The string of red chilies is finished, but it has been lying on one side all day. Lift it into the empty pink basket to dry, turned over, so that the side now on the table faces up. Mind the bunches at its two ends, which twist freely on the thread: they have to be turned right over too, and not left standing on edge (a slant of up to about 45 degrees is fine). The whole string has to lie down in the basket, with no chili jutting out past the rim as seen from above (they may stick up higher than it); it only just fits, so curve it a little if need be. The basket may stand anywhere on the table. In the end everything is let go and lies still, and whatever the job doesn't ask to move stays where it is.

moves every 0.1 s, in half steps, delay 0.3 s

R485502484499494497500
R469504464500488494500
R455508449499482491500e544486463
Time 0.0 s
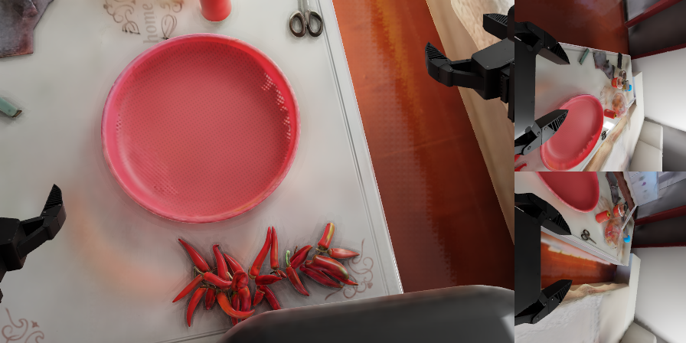C577 R573696349464556575589496545094e588662219 L416698291507557582600501491094e449655164

R451510443497480490500e555480463
R459510450497482490500
R453510448499482491462
R452510445500480489462
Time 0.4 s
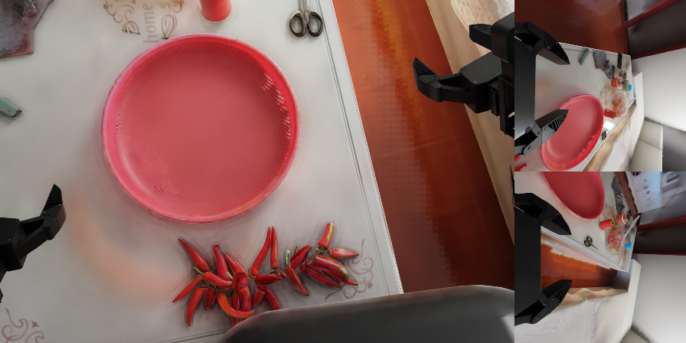C577 R567697342461558571585493553094e592661214 L416698291507557582600501491094e449655164

R447512441497478490466e545478478
R467506462498486493481e540482492
R467508462499486491495
R456510451497480490500
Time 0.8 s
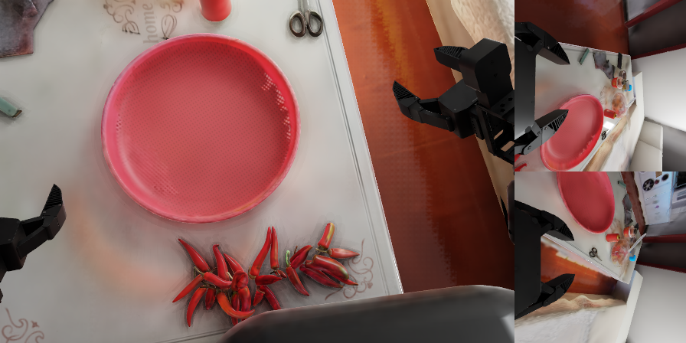C577 R558698332456561565576488563068e598658209 L416698291507557582600501491094e449655164

R447512441497476490500
R467506462498486493500
R466508459498484493500
R458510452500478489500
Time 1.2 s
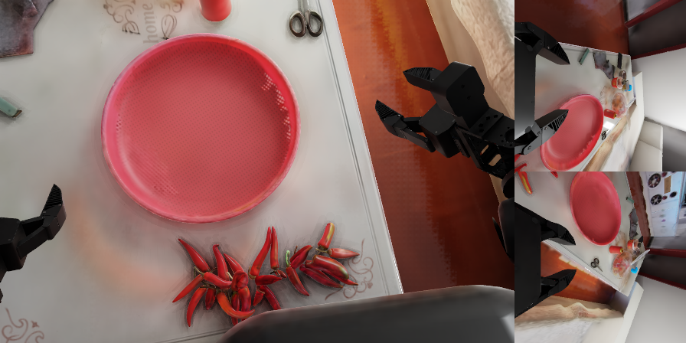C577 R550700323452565559567484572057e604655207 L416698291507557582600501491094e449655164

R449512442498476489500
R448512440498476489500
R448512440498474489500
R452512445495476490500
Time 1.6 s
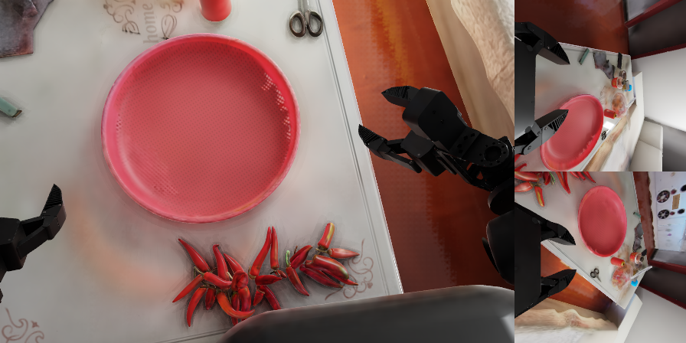C577 R543702315449568553556480580057e609652207 L416698291507557582600501491094e449655164

R452510447498474489500
R449508448499472487500
R458510454498476489500
R457508456500474489500
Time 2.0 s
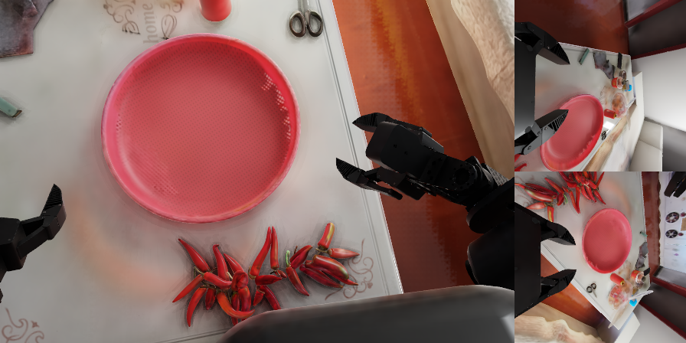C577 R533704303447574542540478589057e613651209 L416698291507557582600501491094e449655164

R453512448499470487500
R462508460499478491500
R461508462500476489500
R458514452498470484500
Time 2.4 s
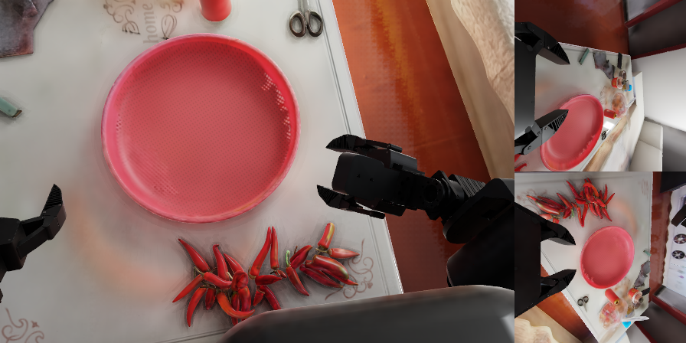C577 R525707294448579532521476595057e615650216 L416698291507557582600501491094e449655164

R466508466497478490500
R470510467500478489500
R466516459499470485500
R456518451498464484500
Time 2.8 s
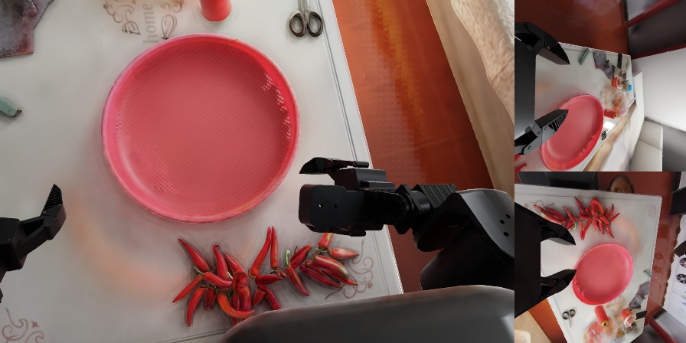C577 R517709285450584521502476597057e614651225 L416698291507557582600501491094e449655164

R459518456498464482500
R462518460498464482500
R465518463498464482500
R470520467500464483500
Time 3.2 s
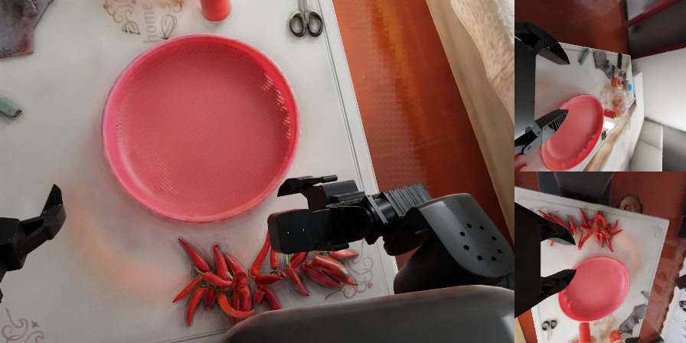C577 R510712276456589510479478595057e610652234 L416698291507557582600501491094e449655164

R471520470500464483500
R476520474498464482500
R478518479498464482500
R482520485500464483500
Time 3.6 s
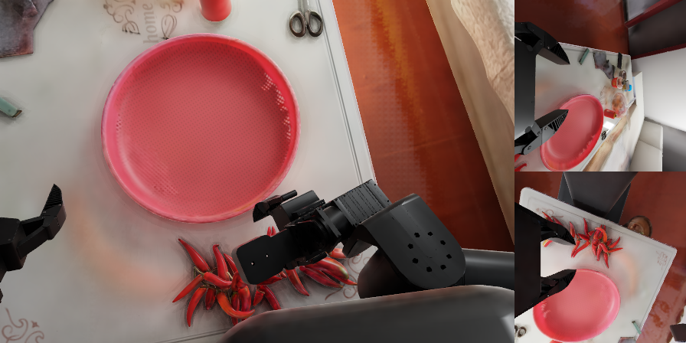C577 R503715268466594499453484587057e602654245 L416698291507557582600501491094e449655164

R484520485500466483500
R492512493500480489500
R493512497500480489500
R496516494499476487500
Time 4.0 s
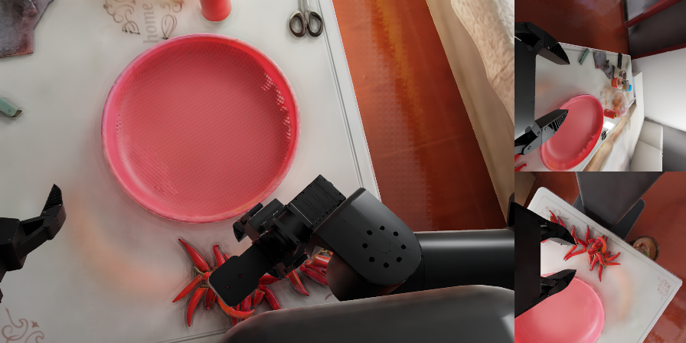C577 R499719263479597490431493572057e594654254 L416698291507557582600501491094e449655164

R493512495500480489500
R499512497500480489500
R499514497500478489500
R497512501499482491500
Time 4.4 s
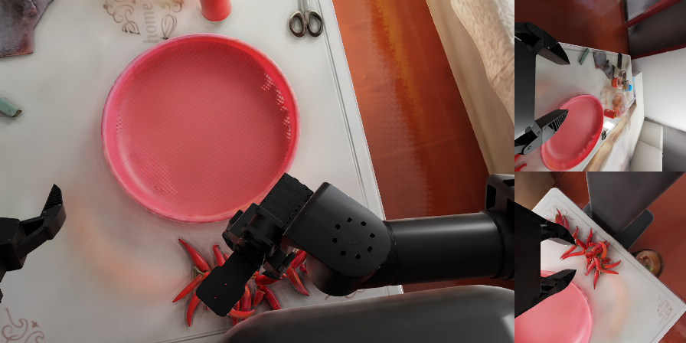C577 R498722262489599487420499560057e587653259 L416698291507557582600501491094e449655164

R500510500499482491500e475484533
R501510503500480489500e473480537
R500506506502488494500
R500504504
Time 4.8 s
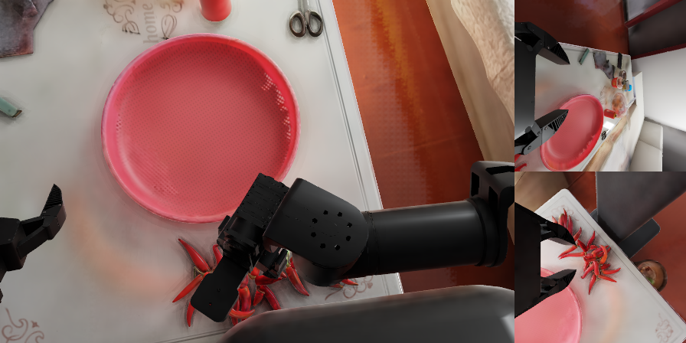C577 R497724260498599485413506549057e583652262 L416698291507557582600501491094e449655164

hold
hold
hold
R494506489
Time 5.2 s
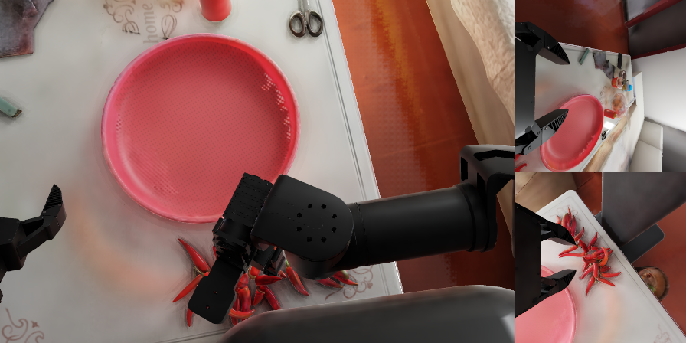C577 R497725261502599485410508543057e580650266 L416698291507557582600501491094e449655164

R483512478
R475524469
R481530471499500497500
R489526479
R494522487
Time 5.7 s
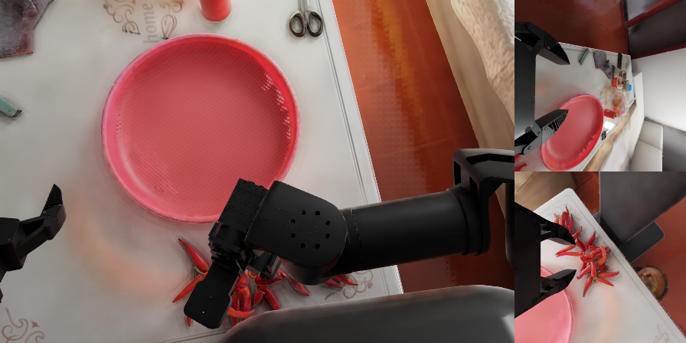C577 R495727259502599485410508543057e578650265 L416698291507557582600501491094e449655164

R497524490e491500501
R499522491e492498503
R500516496
R498510499
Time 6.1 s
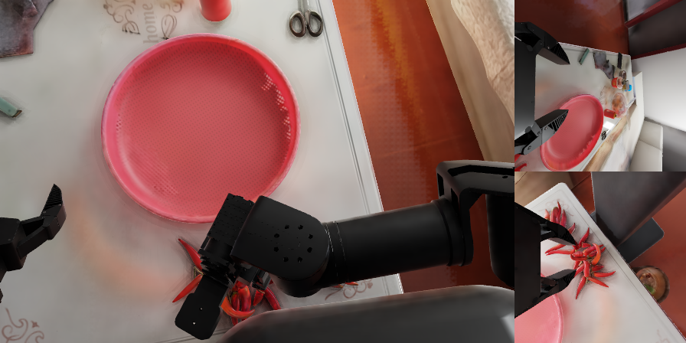C577 R493732255503599485410509543057e574652263 L416698291507557582600501491094e449655164

R497510497
R498514495
R500516494
R502514494
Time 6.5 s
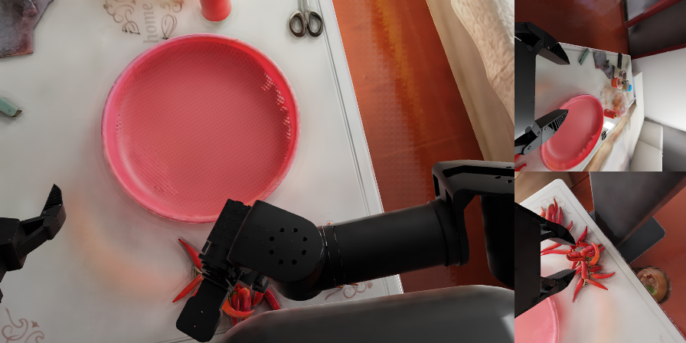C577 R492735255503599485410509543057e573652263 L416698291507557582600501491094e449655164

R500506494500500500460
R500502496500500500460
R500500496500500500460
R499500497500500500470
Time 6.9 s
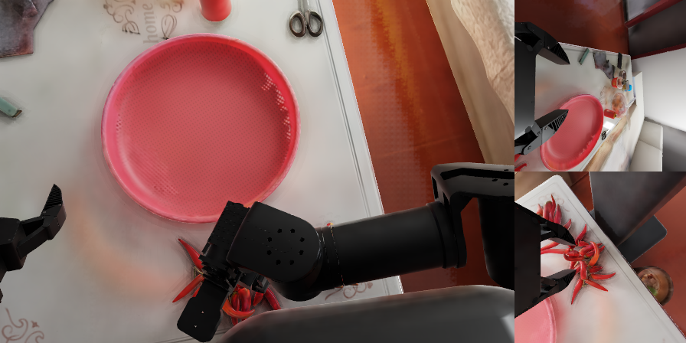C577 R493738254503599485410509543053e572653263 L416698291507557582600501491094e449655164

R499500497500500500477
R497500497500500500477
R497500497500500500477
hold
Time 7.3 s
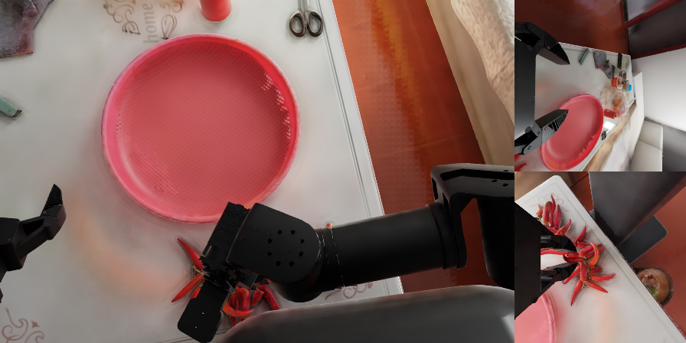C577 R493738254503599485410509543024e572653262 L416698291507557582600501491094e449655164

hold
hold
hold
R500484500 L510496495498502493500
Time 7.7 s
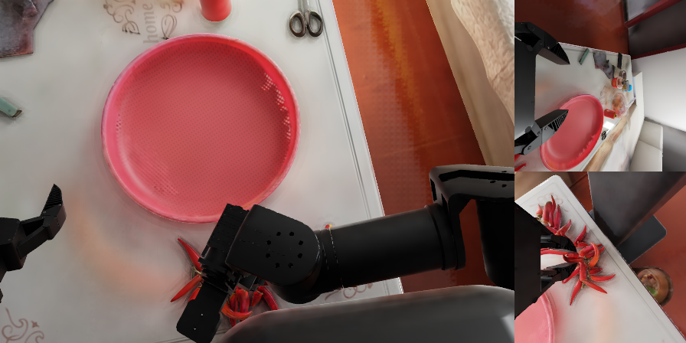C577 R492738254503599485410509543024e572653262 L416698291507557582600501491094e449655164

R500468500 L521492489495502485500
R499446504 L530486484493504478500e474488490
R500430511 L537480482493504474500e466486489
R498450510 L518490486494504487500
R498450510498502506490 L517490489494504487500
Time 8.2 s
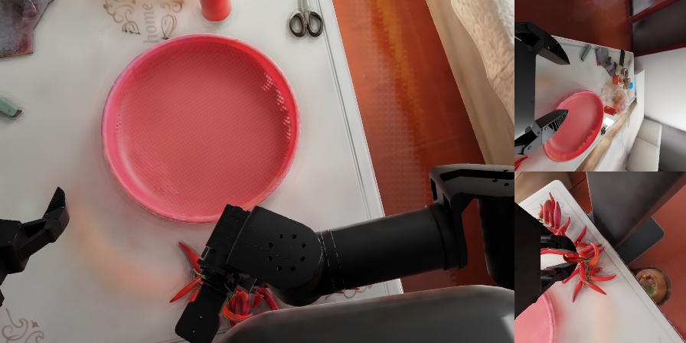C577 R493734253504599485410510543024e573652263 L420697289513558581599492489094e449655164

R504438512496502505490 L527488487493504480500
R499424519497502507490e520470538 L528482487493504478500
R499424519492504516490e536468535 L531482486494504476500e478494500
R504424523490506522490 L533482487493504474500e476494502
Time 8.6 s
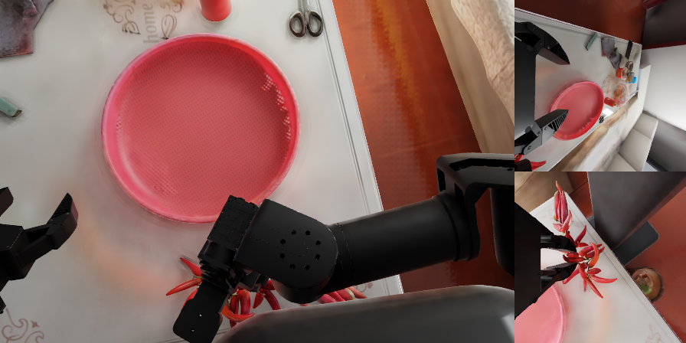C577 R493723254503599484410510543024e576650266 L426695286524559577597478487094e444653163

R504438523490508520490 L522488487493504480500
R502438524489508524490 L528484489493504478500
R504434523484508526490 L537482488492504471500
R504450523489508517490e548482503 L524486492495504479500
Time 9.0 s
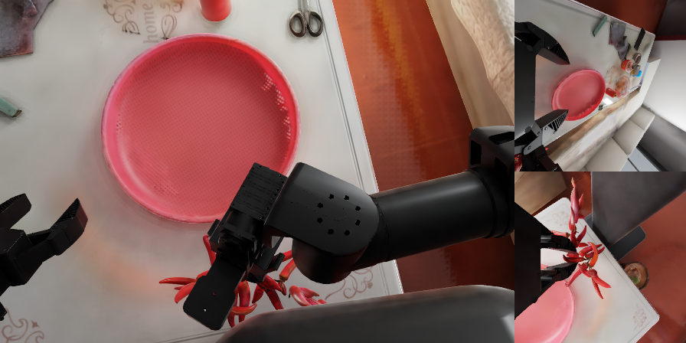C577 R494709257492597477411503546024e584645271 L433692283536558573591460486094e441653164

R503450525490508522490e548482497 L524486492493504478500e481500510
R508440531485508528490 L537482488490506470500e477500515
R513438545482512530490 L537482488489506468500
R511440545482512530490 L538482491489504466500
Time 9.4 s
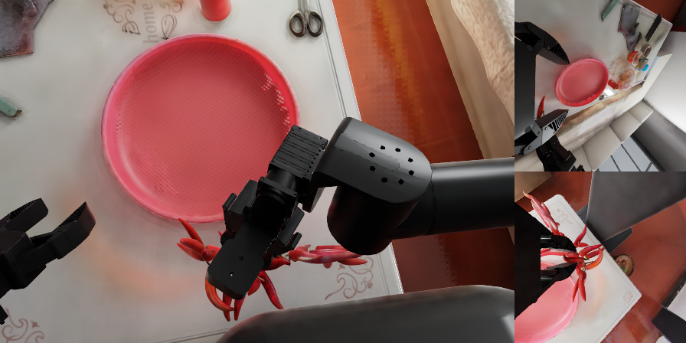C577 R495698260476592469414495551024e595642270 L440689281549554569582444486094e441655167

R510446547482514530490 L539480493490504464500
R511452549482514530490 L538480495489506466500e486506525
R512458547482512530490 L537480497489506466460e483502523
R513462550482512530490 L534484494489506466460
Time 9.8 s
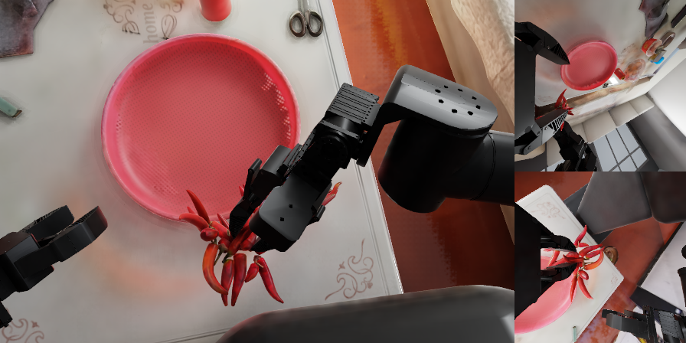C577 R496686267455580459420484558024e606639266 L448686278564546562566426488094e438656172

R512466552482512530490 L536482496489506466460
R510468551482512530490 L536486496488506465460
R509474550480512529490 L536488496488506465475
R509476550480512531490 L537488497488506465485
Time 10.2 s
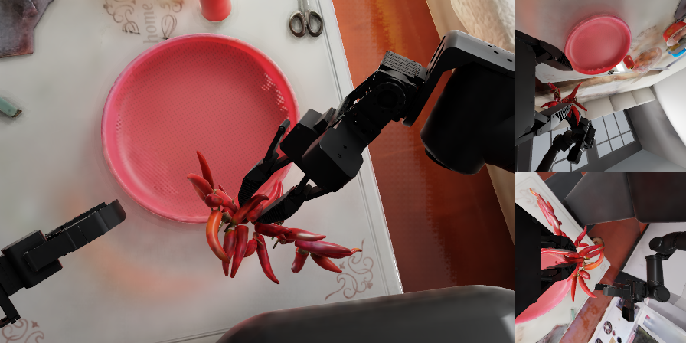C577 R498677275436561454429476566024e613638262 L457681277576532556544411491066e436657176

R505480549480514531490 L537488499488508465495e478496513
R505482549480514529490 L536488501488508465500e477496515
R502486546480512529490 L535490505489506468500
R500486545482512531490e456538487 L536490505489506466500
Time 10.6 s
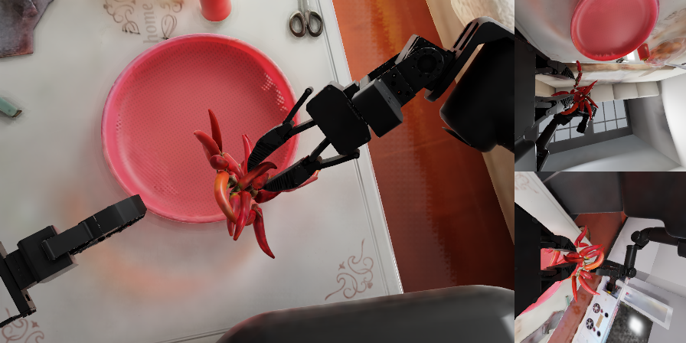C577 R499672285421539452440472575024e612640260 L465677276585515551520402497034e432656179

R496490544482512531490e449540487 L538486506488506465500e478496517
R496490544480512531490 L538486508488508463500e472490517
R493492540480512529490 L535494505487508467500
R491496535483512528490 L531490508488506470500
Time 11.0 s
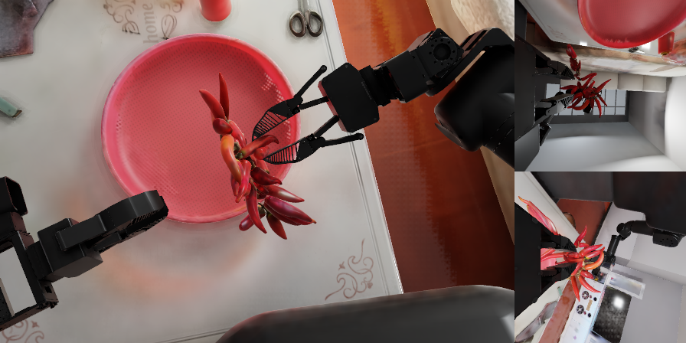C577 R499669293412515455452471583024e605646257 L472674277589497546495400504034e429657183

R493498523488508519490 L521494506493504480500
R495498519490506515490 L519494505496504483500e475490516
R495496519492506514490 L517492506496504483500e468486516
R492496516492506514490 L516498502494506487500
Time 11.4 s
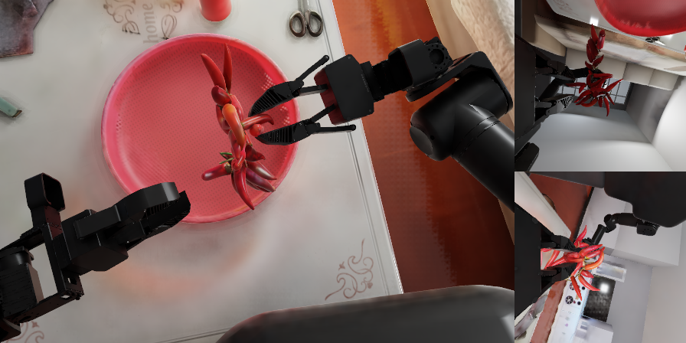C577 R498668299408492461464474590024e595652256 L478671279588481543473404512034e426656187

R495494518493506512490 L516498504494504487500
R494494515494506510490 L512494507497502486500
R495494513496504511490 L513494505497502486500e478490517
R495494513495504513490 L513494505496502488500e470486516
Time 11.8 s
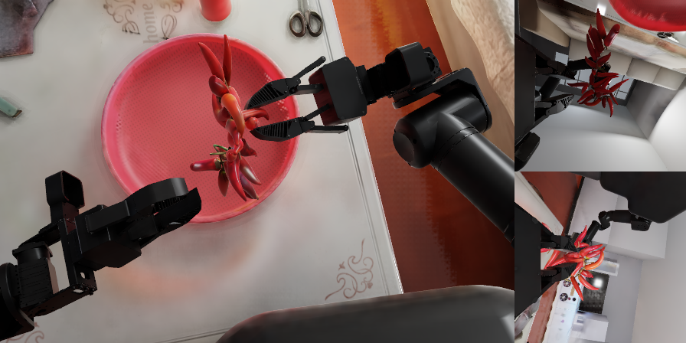C577 R497668302409481465469477592024e588654256 L481670280587473542464408516034e423655190

R496494511497504507490 L509502499498504495500
R499494508 L504502500
R502494507 L500500500
R502494505
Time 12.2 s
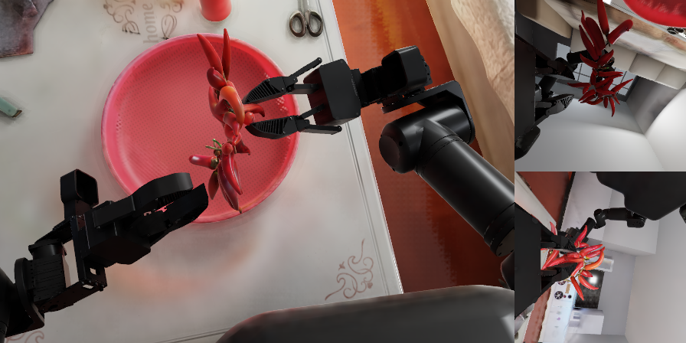C577 R495668303409473468473479594024e583656255 L483669281584466542456412519034e421654192

R502494505
R502494505
R500494504
R501496503
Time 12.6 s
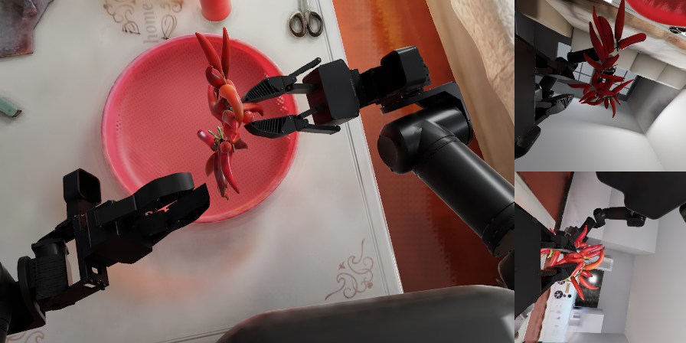C577 R495668303409472468473479594024e582656255 L483669281584466541455413519034e421654193

hold
hold
hold
hold
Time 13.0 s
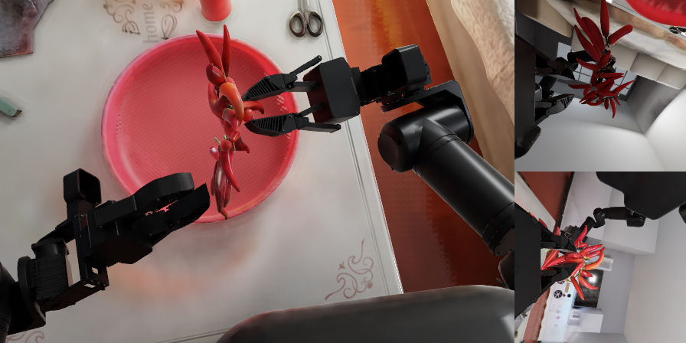C577 R495667304409472468474479594024e582656256 L483669281584466541455413519034e421654193

hold
hold
hold
hold
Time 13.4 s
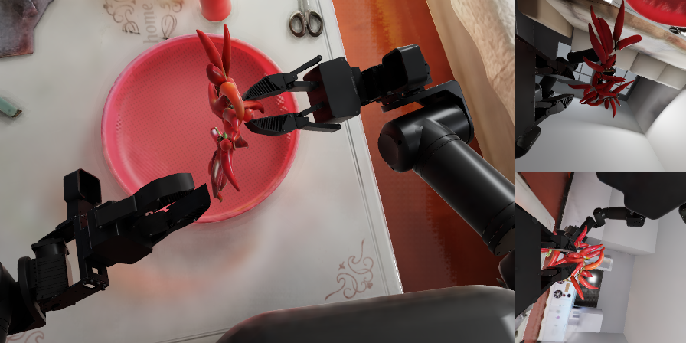C577 R495667304409472468474479594024e582656256 L483669281584466541455413519034e421654193

hold
hold
hold
hold
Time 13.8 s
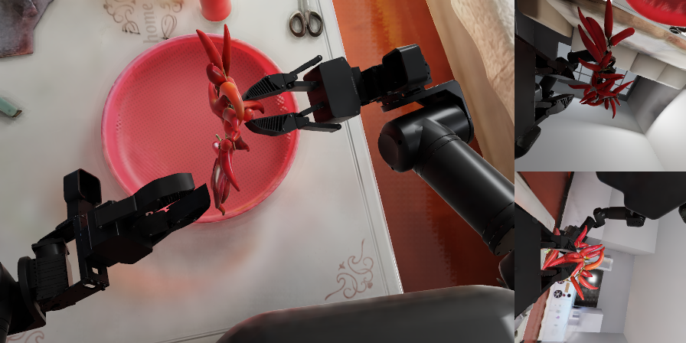C577 R495667304409472468474479594024e582656256 L483669281584466541455413519034e421654193

hold
hold
hold
hold
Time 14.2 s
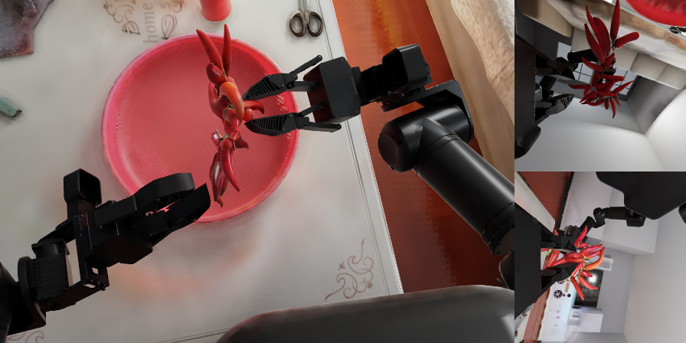C577 R495667304409472468474479594024e582656256 L483669281584466541455413519034e421654193

hold
hold
hold
hold
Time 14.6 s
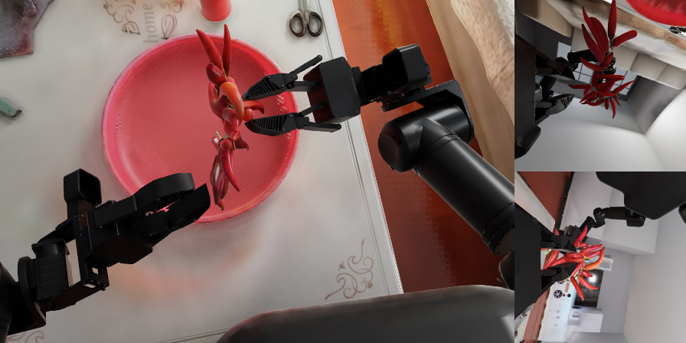C577 R495667304409472468474479594024e582656256 L483669281584466541455413519034e421654193

hold
hold
hold
hold
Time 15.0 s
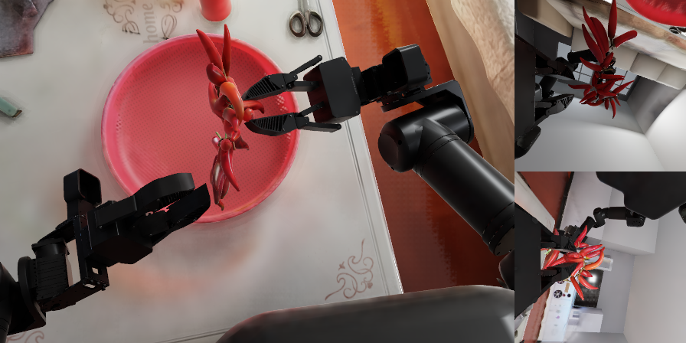C577 R495667304409472468474479594024e582656256 L483669281584466541455413519034e421654193

hold
hold
hold
hold
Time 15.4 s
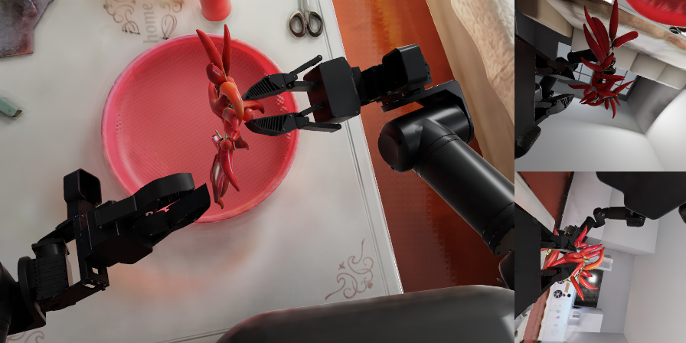C577 R495667304409472468474479594024e582656256 L483669281584466541455413519034e421654193

hold
hold
hold
hold
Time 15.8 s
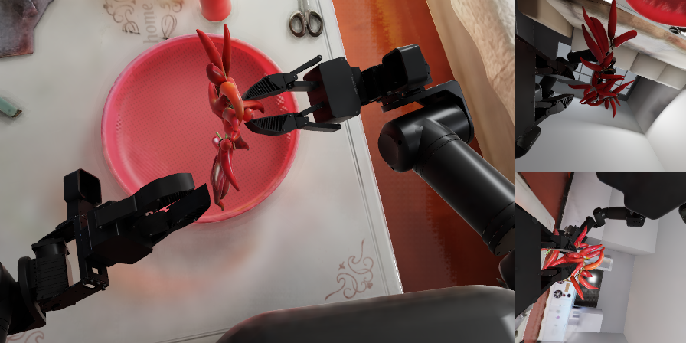C577 R495667304409472468474479594024e582656256 L483669281584466541455413519034e421654193

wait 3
L514496509501502503500
L529490520503502503500
L534484524
L528486517502502501500e488494515
L523490513e482490513
L518492509
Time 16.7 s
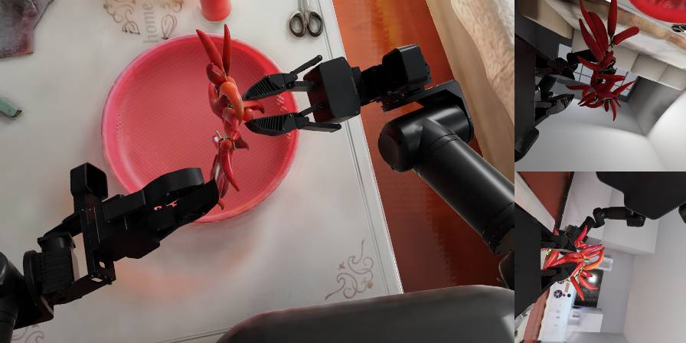C577 R495667304409472468474479594024e582656256 L487668283585467540457412519034e421655195

L513496505501500503500
L510496508
L510494508
L512494507
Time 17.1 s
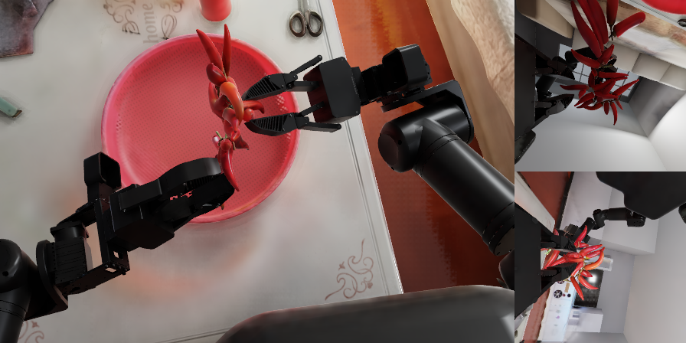C577 R495667304409472468474479594024e582656256 L492666285586467539457412519034e420654196

L512494509e495496509
L510496508e492496510
L503498503502500501466
L499498502502500501466
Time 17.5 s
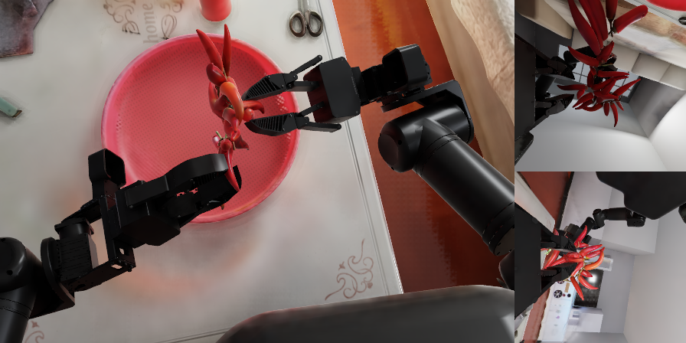C577 R495667304409472468474479594024e582656256 L494665286586467539458411519034e421654197

L497500501502500501475
L497502501500500500489
L497502501500500500489
L497502501499500502490
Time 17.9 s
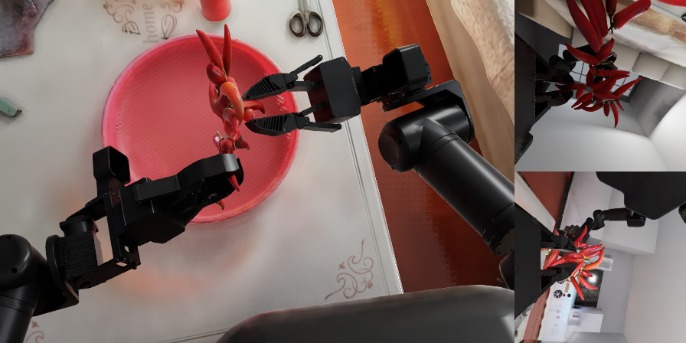C577 R495667304409472468474479594024e582655256 L495664286586466539457411518011e420654197

hold
hold
hold
hold
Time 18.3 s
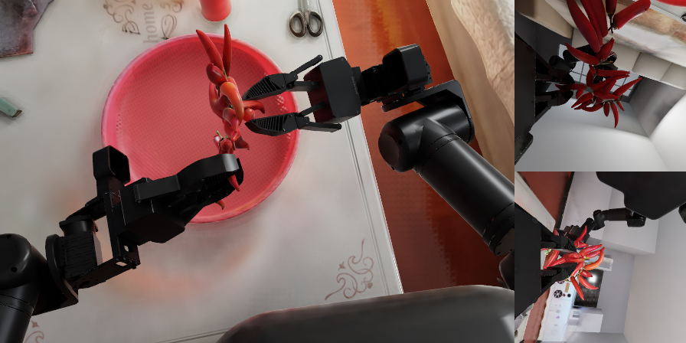C577 R495667304409472468474479594024e582655256 L495665286586467539457411518011e420654197

R500500500500500500540
R499500502500500500540
R500500500500500500539
R499502497500498500521 L502494501
R501504498500498500508 L502494501
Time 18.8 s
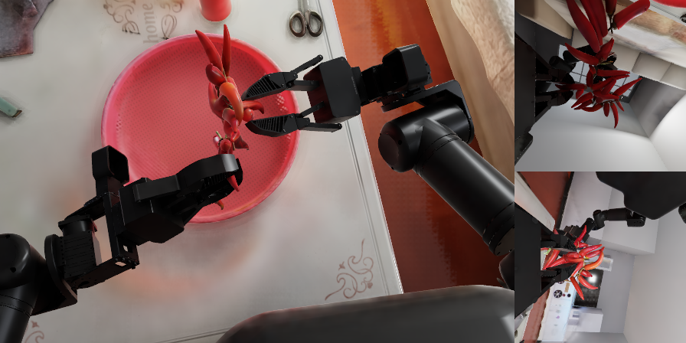C577 R495667304409472469474479594036e582655256 L495665286586467539458411518010e420654197

L502496501
hold
hold
hold
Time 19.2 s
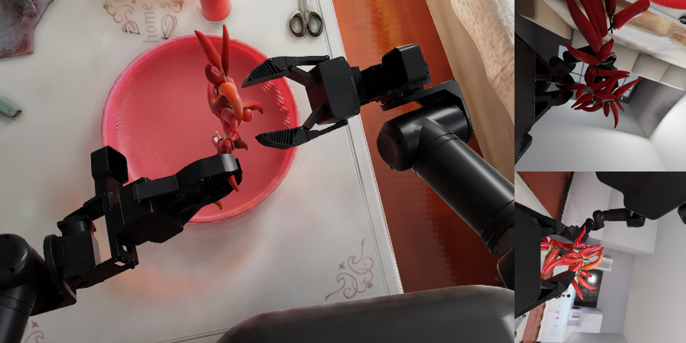C577 R495667304410472468473479594066e582655256 L495665287586468539458411518010e420654197

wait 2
R525506507
R548514514
R565520520497510490500
R567522521494518481500
R553518507495512485500
R546514498494512483500 L491500512493498502490
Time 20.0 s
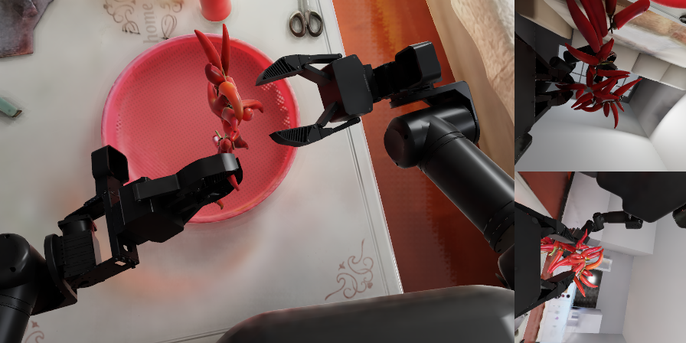C577 R501669306409472469474479594066e584655256 L495665287586467539458411518010e420654198

R552516503491520477500 L483502523487496506490
R567520498492524471500 L472508534479494509490
R559516491491522473500 L469508542474492512490
R559512486491522473500 L465516547469492514490
